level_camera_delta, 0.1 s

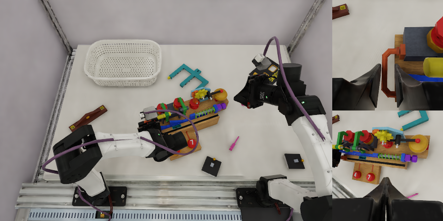R 235 695 459, -57 54 62, 82 33 47, 0. L -85 865 428, -35 37 86, 93 4 36, 23. Camera 958, -1 86 50, 100 1 0

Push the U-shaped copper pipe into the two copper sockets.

R519529520465531516515 L493491489498500502501
